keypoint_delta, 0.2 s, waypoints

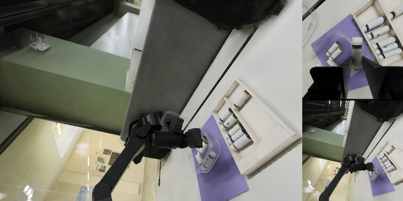R -331 290 415, 0 97 26, 77 16 -62, 19. Camera 390, -45 13 88, 29 96 0

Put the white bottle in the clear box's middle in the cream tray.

R573513491512504489516484547
